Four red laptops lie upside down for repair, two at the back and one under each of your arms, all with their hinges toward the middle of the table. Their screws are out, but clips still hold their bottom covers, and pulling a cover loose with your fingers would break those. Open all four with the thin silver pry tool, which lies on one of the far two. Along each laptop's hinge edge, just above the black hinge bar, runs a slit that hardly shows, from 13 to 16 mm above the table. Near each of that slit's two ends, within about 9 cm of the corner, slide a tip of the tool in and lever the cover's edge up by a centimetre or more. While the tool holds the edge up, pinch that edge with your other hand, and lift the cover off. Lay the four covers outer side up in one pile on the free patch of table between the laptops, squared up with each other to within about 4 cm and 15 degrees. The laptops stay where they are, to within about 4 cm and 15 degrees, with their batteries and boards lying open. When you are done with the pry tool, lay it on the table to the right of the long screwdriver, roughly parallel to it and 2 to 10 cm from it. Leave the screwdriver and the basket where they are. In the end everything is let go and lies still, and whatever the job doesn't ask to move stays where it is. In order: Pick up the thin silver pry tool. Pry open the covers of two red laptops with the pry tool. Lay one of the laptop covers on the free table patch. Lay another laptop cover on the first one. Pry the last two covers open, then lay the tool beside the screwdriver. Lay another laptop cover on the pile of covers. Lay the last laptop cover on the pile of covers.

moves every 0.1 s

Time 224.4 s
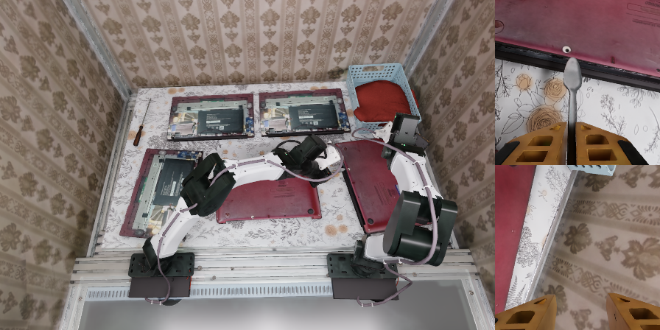C561 R615705368564563544552423536032 L551729363569570516533490406005

L505510528501503502496
L503511528501502502496
L502513519501502503496
L502515514501502503496
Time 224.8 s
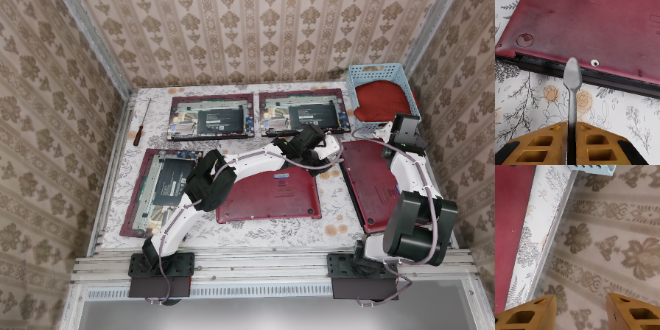C561 R615705368564563544552423536032 L551728370568571518534490406005

L503515511501503502496
L504515513501503502496
L503515514
L503514515
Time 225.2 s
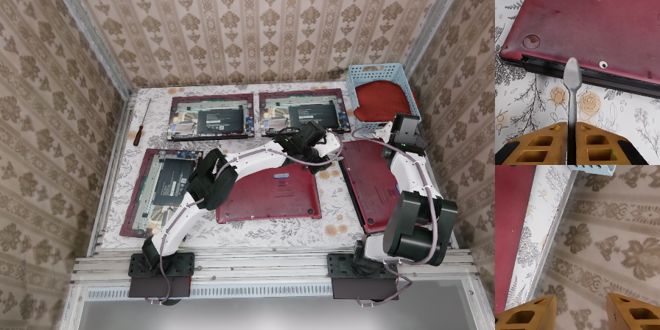C561 R615705368564563544552423536032 L551728373568572517534491406005

L503514511
L503516508
L504519506
L504519506
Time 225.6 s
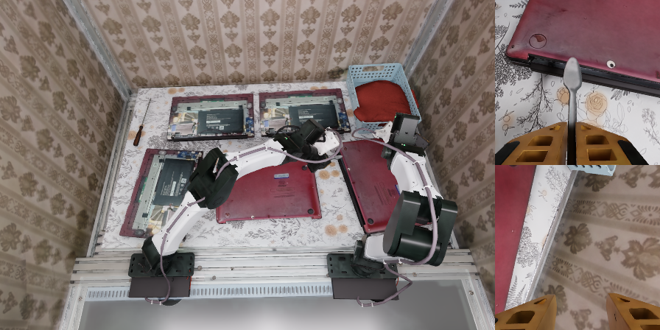C561 R615705368564563544552423536032 L551729375567572517534491406005

L504517506
L504514506
L505511506
L505511505
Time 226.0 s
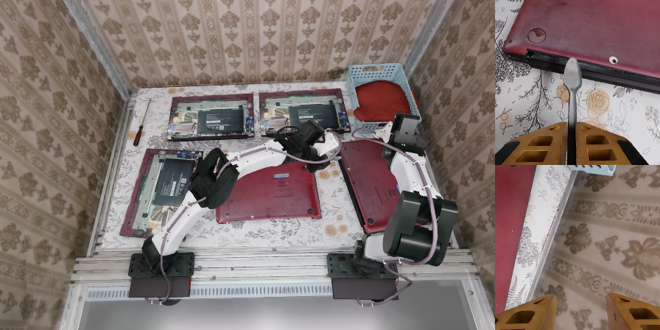C561 R615705368564563544552423536032 L551731375567573516533491406005

L505511505
L504510505
L503505504
L504499503
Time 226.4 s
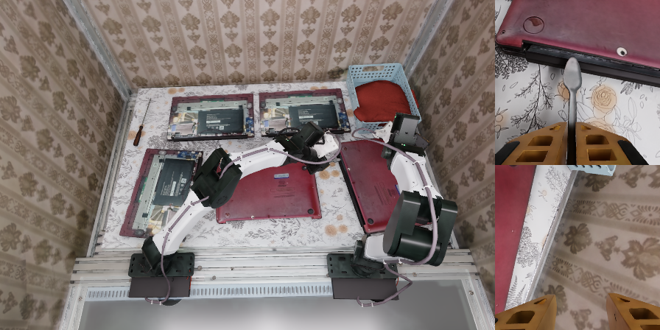C561 R615705368564563544552423536032 L551735375566574515532491406005

L504494503
L504494502
L503496501
hold
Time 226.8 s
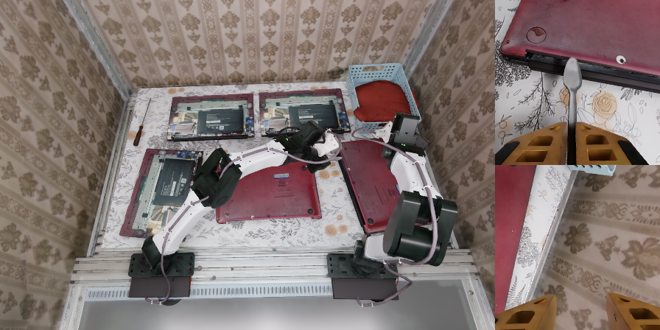C561 R615705368564563544552423536032 L552733376567572516532492405005

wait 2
L499502499
L499503499
L498506499499499501496
L497510498
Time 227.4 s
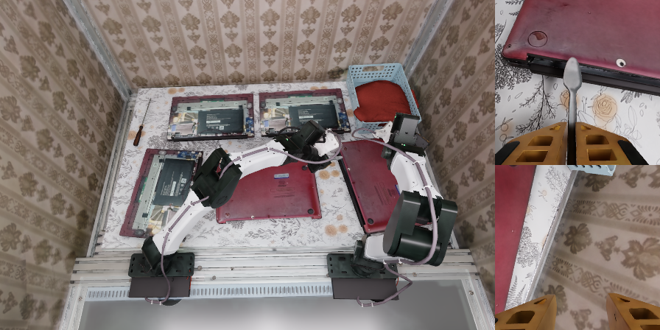C561 R615705368564563544552423536032 L552733376568572517531492405005

L497512498498499502496
L496515497497499503496
L496519496497499504496
L496518496497499504496
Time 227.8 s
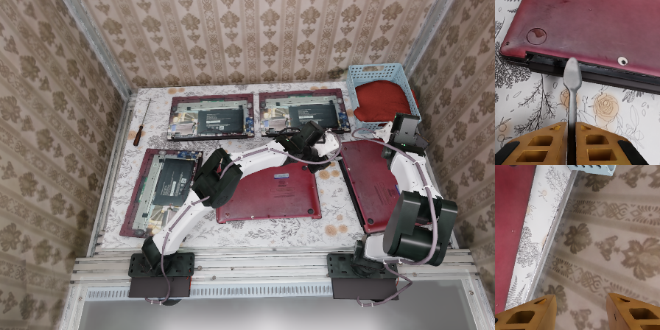C561 R615705368564563544552423536032 L552735376567572516531492405005

L496515497497499503496
L496510497498499502496
L497507497
L497507497
L497507497
L496507498
L497507497
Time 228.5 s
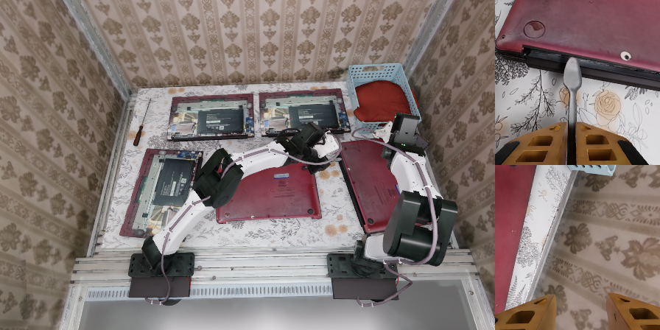C561 R615705368564563544552423536032 L552736376567573516532492405005

L497507498
L497506498
L498504499
L498503499
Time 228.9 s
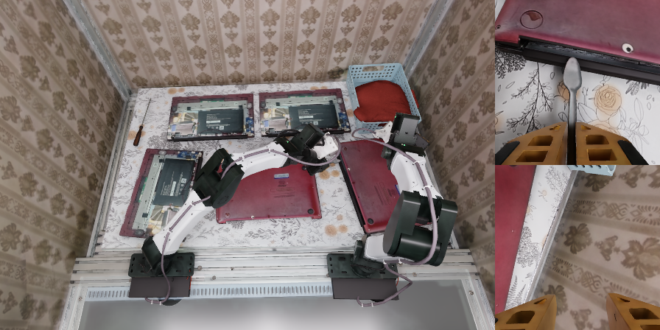C561 R615705368564563544552423536032 L551737376566573515532491406005

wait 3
L500502500
L500504500500500501496
L502504501
L505504502
L507502503501500499496
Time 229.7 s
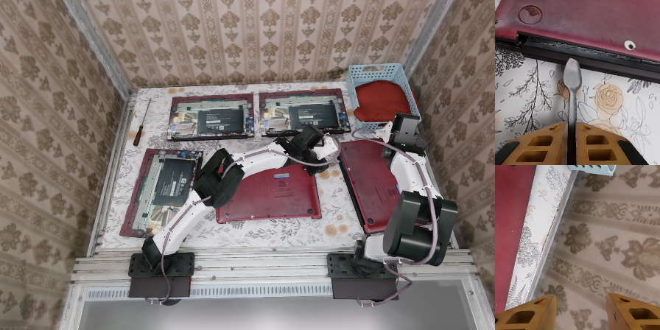C561 R615705368564563544552423536032 L551738376566574515532490406005

L508499503
L507498502
L506496502
L505496501
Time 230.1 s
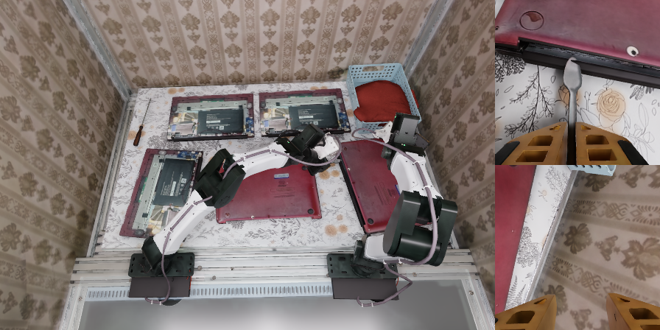C561 R615705368564563544552423536032 L552739376567573515532490406005

L504496501
L503496501
L503496501
L503496500
L503496500
L502497501
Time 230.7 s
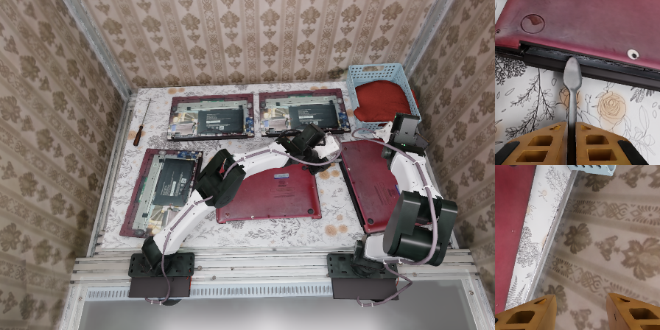C561 R615705368564563544552423536032 L553738377567573516532491406005

L501497501
hold
hold
hold
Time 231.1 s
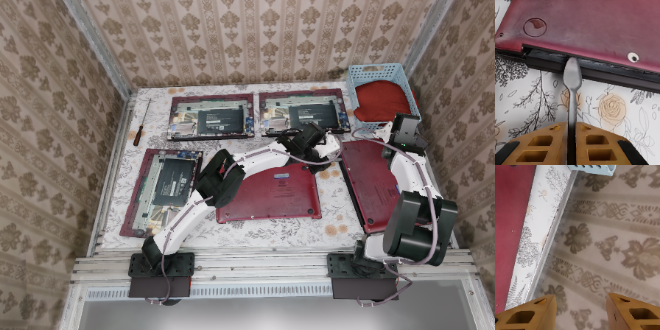C561 R615705368564563544552423536032 L553738377566573516533491406005

hold
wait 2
L502499500
L504498501
L507499502
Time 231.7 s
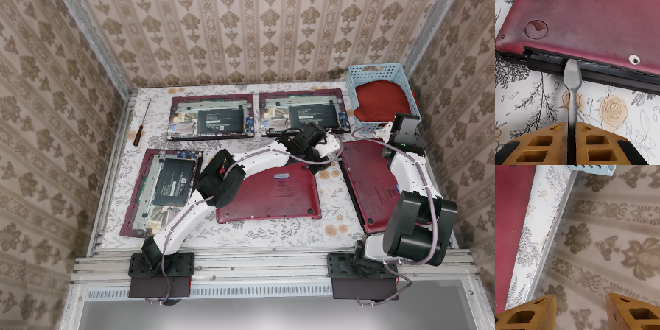C561 R615705368564563544552423536032 L554737378567573516533491406005

L509500502
L510502501
L511503500
L510503498
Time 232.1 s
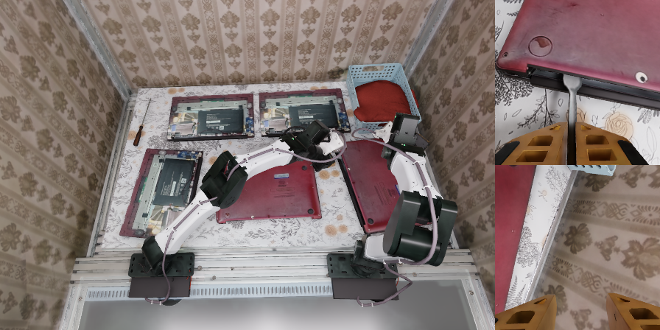C561 R615705368564563544552423536032 L557738380567572517533491406005

L509503498
R488501494501500499509 L505502497
R476503487502501498509 L503502497
R466505480503502497505 L501501496
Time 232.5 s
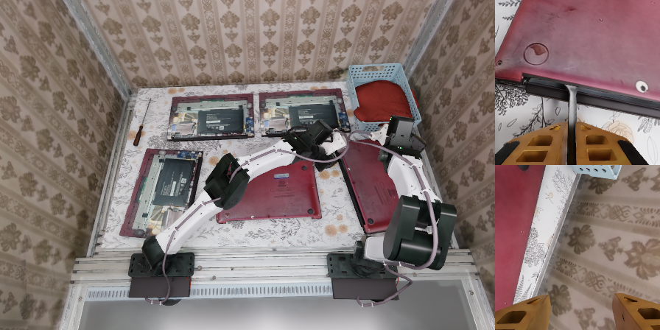C561 R610706367563563546551422536040 L559738380566573516533491406005

R464505476504504496500 L501500497
R468505474504506495500 L501500497
R470507471503508495500 L501500497
R471507470503508495500 L502498497499500499496
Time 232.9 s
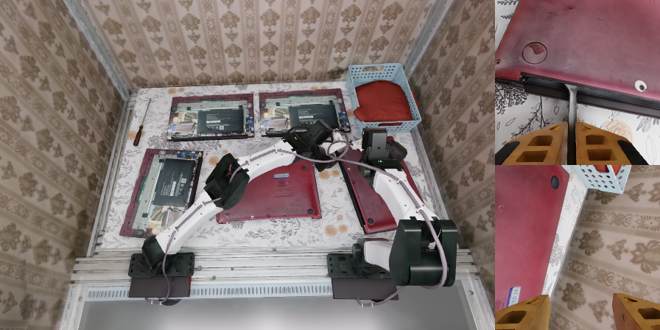C561 R597708362564558551548419533040 L559738379566573516533491406005

R473506469503509494500 L502498498
R474506467503509494500 L501496499
R474506466502510493500 L501494500500501498496
R483505469502510494500 L501493500
